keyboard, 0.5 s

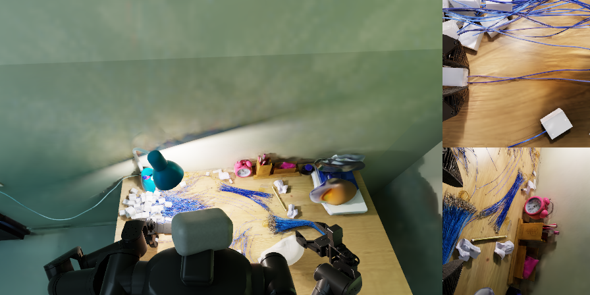R 401 1167 371, -33 58 74, 92 2 39, 92. L -284 1373 355, 9 100 1, 1 1 -100, 24. Camera 1388, 2 83 56, 100 -3 0

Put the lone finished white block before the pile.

L> d1 r23 s4 x24
